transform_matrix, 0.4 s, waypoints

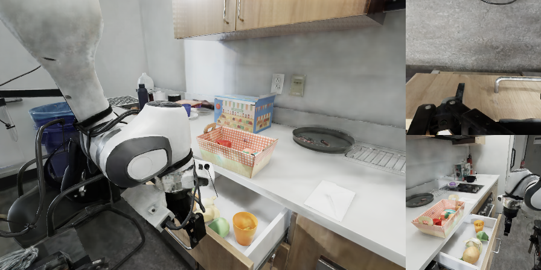R 385 -23 163, 5 0 -100, -4 100 0, 88. Camera 163 -341 587, 64 68 -36, 72 -69 -2
matrix: -0.998 -0.039 0.048 0.385 -0.039 0.999 -0.001 -0.023 -0.048 -0.003 -0.999 0.163; gripper: 0.088

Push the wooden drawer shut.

matrix: -0.998 -0.053 0.038 0.375 -0.053 0.999 0.004 -0.020 -0.038 0.002 -0.999 0.106
